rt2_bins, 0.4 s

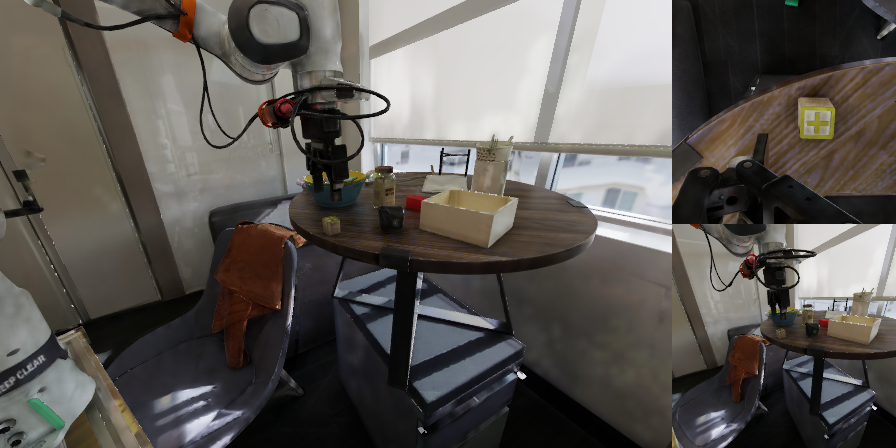R 465 -288 76, -1 -1 -100, 49 87 -1, 89. Camera 71 -605 218, 74 56 -37, 58 -81 -5

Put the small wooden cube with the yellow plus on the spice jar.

0 128 128 128 128 128 128 0
